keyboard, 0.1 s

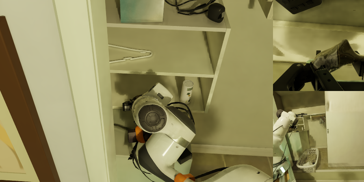R 24 762 736, -7 63 77, -100 0 -8, 51. Camera 1658, 1 69 72, 100 -1 0

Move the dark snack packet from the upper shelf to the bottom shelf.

> a6 f5 w13 x1
